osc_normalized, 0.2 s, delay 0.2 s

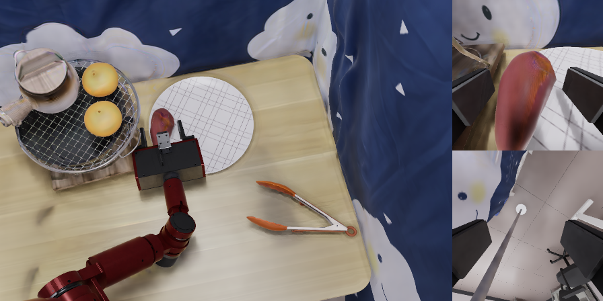R 289 -433 206, -1 0 -100, 61 -79 0, 78. L 551 160 41, 91 16 -39, 16 -99 -3, 78. Camera 48 39 1259, 35 -2 -94, -6 -100 0

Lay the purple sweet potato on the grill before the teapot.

[0.000, 0.000, 0.000, 0.000, 0.000, 0.000, -0.99, 0.014, 0.002, -0.002, 0.000, 0.000, 0.000, -1.00]
